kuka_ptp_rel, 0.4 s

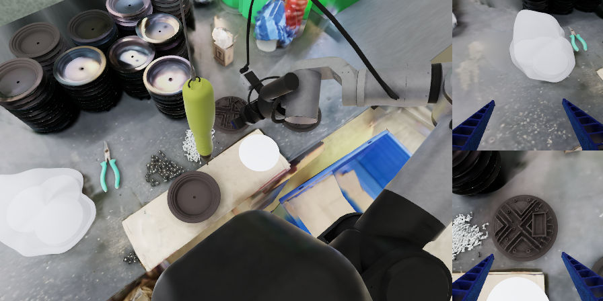R joints 56 -120 -51 -120 -81 37 -38, 431 -337 65, 55 7 -83, 0 -100 -9, 103. L joints 46 67 58 -123 109 50 118, 343 416 157, 76 -31 -57, -38 -93 0, 103. Camera 120 -27 746, 33 -25 -91, -60 -80 0

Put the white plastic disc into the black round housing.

R: PTP_REL {A1 -2.15, A2 -8.49, A3 -0.09, A4 0.69, A5 -10.96, A6 9.64, A7 -3.18}
